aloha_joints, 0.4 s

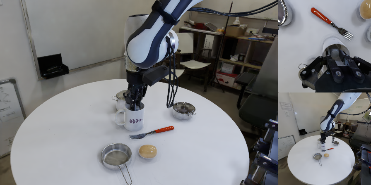R joints 7 48 -4 -101 2 148 -1, 642 34 91, -2 -2 -100, -6 100 -2, 31. Camera 250 538 489, 53 -71 -46, -78 -62 5
[0.121, 0.829, -0.071, -1.771, 0.043, 2.578, -0.023, 0.35]

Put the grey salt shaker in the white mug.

[0.106, 0.864, -0.056, -1.758, 0.056, 2.622, -0.036, 0.00]
